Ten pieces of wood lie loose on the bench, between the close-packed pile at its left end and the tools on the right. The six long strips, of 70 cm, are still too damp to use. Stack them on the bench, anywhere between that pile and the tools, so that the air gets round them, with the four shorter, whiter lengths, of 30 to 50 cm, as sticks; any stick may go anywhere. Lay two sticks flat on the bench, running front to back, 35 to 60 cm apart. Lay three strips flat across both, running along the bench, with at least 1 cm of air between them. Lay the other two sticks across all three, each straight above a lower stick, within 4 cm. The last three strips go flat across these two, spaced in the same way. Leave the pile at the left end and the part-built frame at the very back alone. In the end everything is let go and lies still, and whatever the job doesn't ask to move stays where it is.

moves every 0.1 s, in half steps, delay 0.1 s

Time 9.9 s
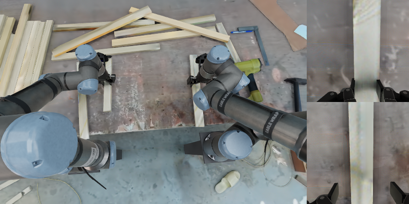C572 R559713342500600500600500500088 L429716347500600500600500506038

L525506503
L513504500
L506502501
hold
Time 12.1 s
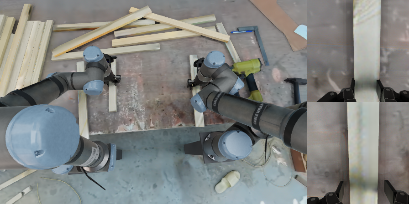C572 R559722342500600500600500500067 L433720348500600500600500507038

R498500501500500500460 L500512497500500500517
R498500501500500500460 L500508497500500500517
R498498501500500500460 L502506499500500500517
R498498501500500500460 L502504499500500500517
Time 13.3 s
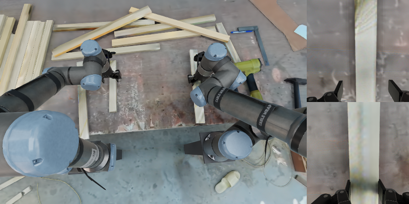C572 R557713345500600500600500500048 L433713351500600499600500507079

R498490504 L499490506
R500494503 L500494503
L500496503
hold
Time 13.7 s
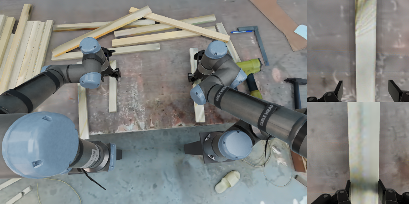C572 R557712346500600500600500500048 L433712352500600499600500507079

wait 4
R491512520499496498490
R475534561499488498490
R470546583500484500490
R472542574500486500490
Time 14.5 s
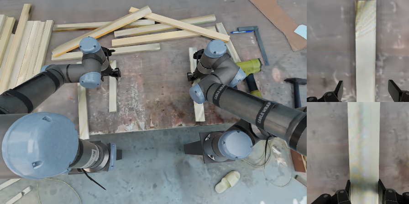C572 R556713349500600500600500502048 L433711352500600500600500507079

R481532553500490500490
R489520532500494500490
R495510517
R496504508
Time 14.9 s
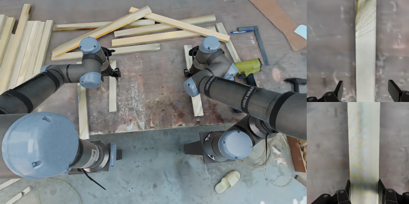C572 R553717356500600500600500507048 L433711352500600500600500507079

R498502504
hold
hold
hold
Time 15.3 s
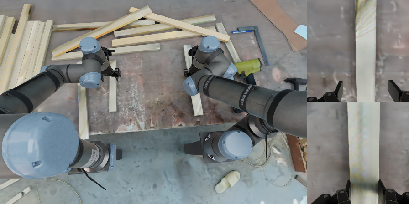C572 R553717357500600500600500507048 L433711352500600500600500507079

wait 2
R502504499
R502510499
R502516499
R503522497
R503524497
R503524497
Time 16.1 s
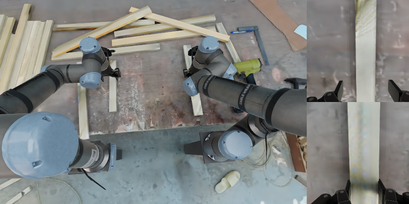C572 R553719357500600500600500507048 L433711352500600499600500507079

R502522499
R502518499
R502512499500500500517
R502510499500500500517
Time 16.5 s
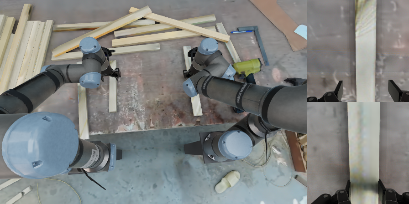C572 R553721357500600500600500507048 L433711352500600499600500507079

R502506499500500500517
R502504499500500500517
R502482499499500498513
R502458499
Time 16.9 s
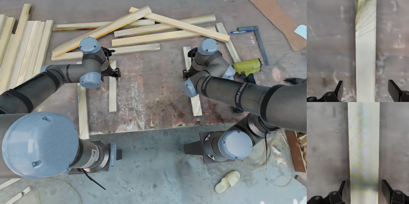C572 R553722357499600500600501507064 L433711352500600499600500507079

R528428500499500498524
R555402505500500500524
R587394507500500500524
R614392508500500500523
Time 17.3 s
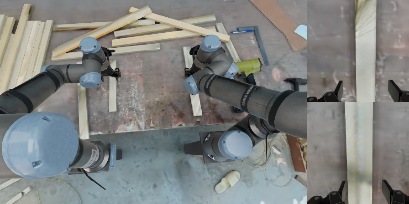C572 R556715357500600499600500507073 L433711352500600499600500507079

R633394509500500500508
R641396510
R647398510
R650398511
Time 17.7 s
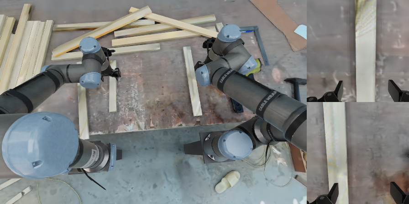C572 R573701358500600499600500507088 L433711352500600499600500507079

R651398509
R651398509
R651398509
R651400509
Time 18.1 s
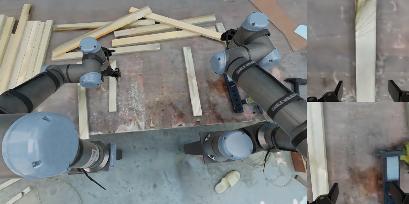C572 R589691360500600499600500507088 L433711352500600499600500507079

R615422505
R579446503
R544468501
R523482500
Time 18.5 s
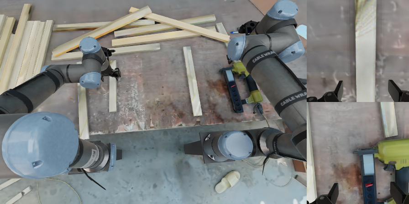C572 R603681361500600499600500507088 L433711352500600499600500507079

R510490500
R503494500
hold
hold
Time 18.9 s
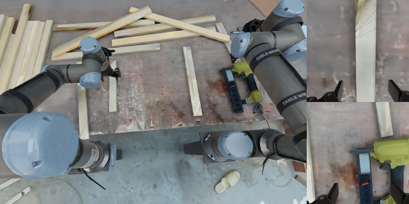C572 R606680361500600499600500507088 L433711352500600499600500507079

R497502500
R497504500
R497504500
R497504500
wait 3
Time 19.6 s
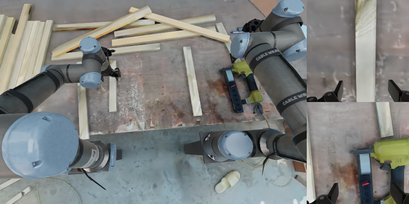C572 R605680361500600499600500507088 L433711352500600499600500507079

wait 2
L499498506
L497494525500508500500
L494486556500518500500
L488480594500530500500
L483474632500542500500
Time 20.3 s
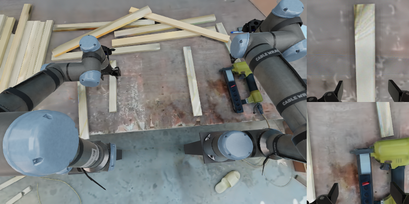C572 R605680360500600499600500507088 L432711355500600500600500504079

L476470668500552497500
L470468696500562497500
L465468718500570497500
L459472733502576499500
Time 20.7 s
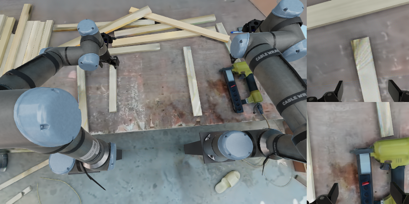C572 R605680360500600499600500507088 L430707374500600500599500484079

L454478740502580499500
L448484739502582499500
L446492733502584499500
L445500722502582499500
